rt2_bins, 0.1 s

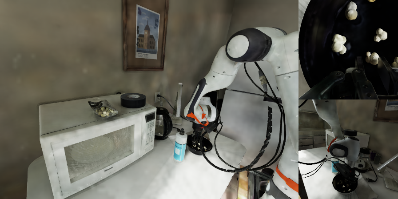R 392 -265 30, -1 0 -100, 11 99 0, 25. Camera 190 538 573, 59 -75 -30, -77 -64 5

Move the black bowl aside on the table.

0 127 127 141 128 128 128 184
